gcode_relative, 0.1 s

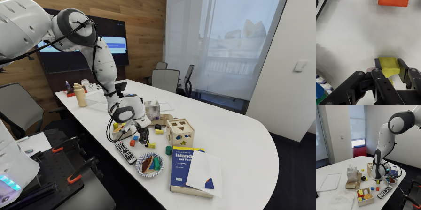R 534 -88 22, 10 -18 -98, 87 49 0, 30. Camera 114 -529 591, 70 57 -43, 63 -77 -1

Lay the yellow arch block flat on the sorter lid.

G91 G1 X-1.3 Y0.3 Z12.5 A0.0 B0.1 C0.2 S0.0
